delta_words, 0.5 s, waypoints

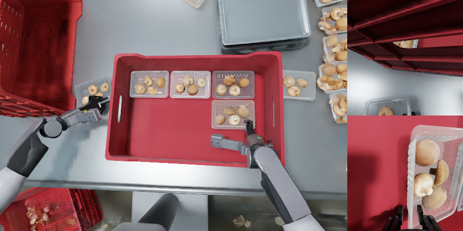R 180 906 107, 6 88 47, 4 -47 88, 26. L -412 910 234, 48 68 56, 23 52 -82, 7. Camera 937, -12 98 17, 99 12 0

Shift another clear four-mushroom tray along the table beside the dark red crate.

R left 1 up 35 near 15 tipnear 2 ccw 1 tipright 2 open 1 L right 3 up 25 near 39 cw 10 tipright 1 close 3
